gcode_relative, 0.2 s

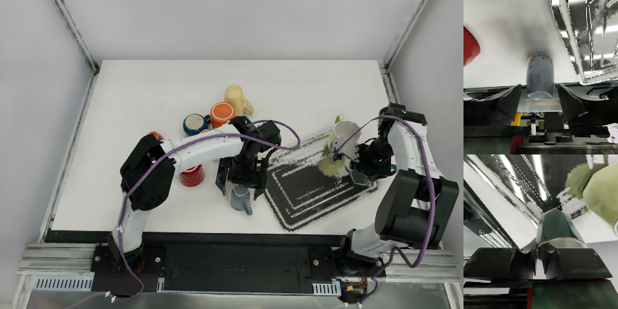R 227 -382 95, -1 12 -99, 97 -22 -3, 10. L 183 -8 70, -4 3 -100, -13 -99 -3, 84. Camera -182 -6 940, 49 3 -87, 2 -100 -2

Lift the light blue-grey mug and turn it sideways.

T1 G91 G1 X-0.6 Y0.0 Z-4.9 A0.0 B0.0 C0.0 S0.0
T2 G91 G1 X-0.7 Y0.9 Z-9.6 A0.0 B0.0 C0.0 S83.5
